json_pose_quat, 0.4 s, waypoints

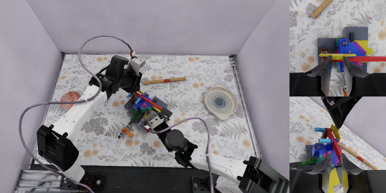R 289 -2 217, 83 56 2, 50 -76 41, 18. L 408 61 208, 50 -51 -70, -60 -79 14, 21. Camera -5 10 909, 46 2 -89, 2 -100 0
{"right": {"position": [0.289, -0.002, 0.217], "rotation": [0.060, -0.612, -0.340, -0.712], "gripper": 0.018}, "left": {"position": [0.408, 0.061, 0.208], "rotation": [0.183, 0.883, -0.269, 0.339], "gripper": 0.021}}

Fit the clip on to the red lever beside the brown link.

{"left": {"position": [0.406, 0.062, 0.206], "rotation": [0.183, 0.884, -0.262, 0.343], "gripper": 0.000}}
